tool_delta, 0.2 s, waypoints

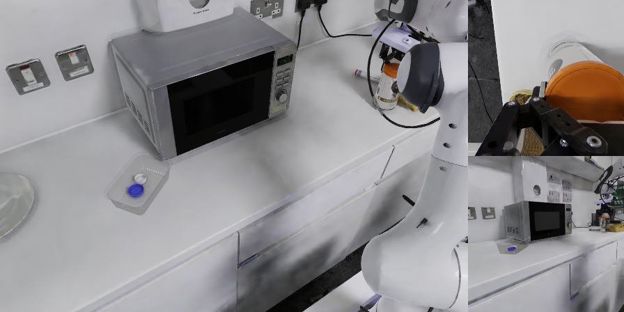R 507 629 975, 1 100 0, -55 1 84, 75. Camera 741, 0 71 70, 100 0 0

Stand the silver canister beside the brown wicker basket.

R488505511500501501460
